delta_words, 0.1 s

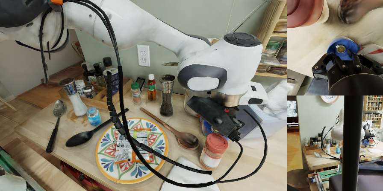R 253 419 342, 15 98 14, -45 -5 89, 54. Camera 449, -5 59 81, 100 8 0

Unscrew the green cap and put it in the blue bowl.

R left 6 up 19 near 2
